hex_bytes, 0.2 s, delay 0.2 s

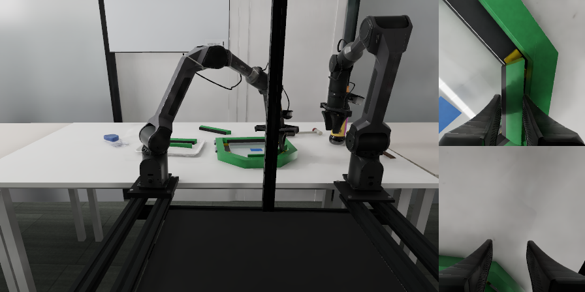R 403 270 981, 0 100 -1, 18 -1 -98, 37. L 213 338 979, 18 98 2, 78 -13 -62, 22. Camera 386, 0 32 95, 100 1 0

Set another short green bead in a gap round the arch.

8008008008008008009DB7EE80B82284F7D57E3E96
